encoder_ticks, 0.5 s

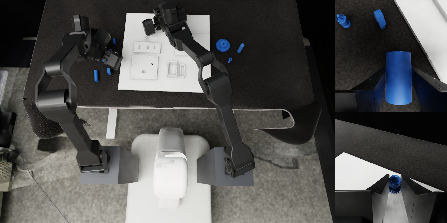R joints 25 149 117 6 0 1, 638 42 47, 81 37 -45, 41 -91 0, 12. L joints 6 114 77 -31 15 33, 449 256 26, 39 -22 -90, -49 -87 0, 30. Camera -46 -7 838, 29 1 -96, 1 -100 0
2329,3748,3378,2116,2051,2054,12,2120,3346,2924,1698,2218,2424,30

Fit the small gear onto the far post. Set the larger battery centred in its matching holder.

2329,3764,3407,2077,2052,2054,7,2120,3346,2924,1698,2218,2424,25
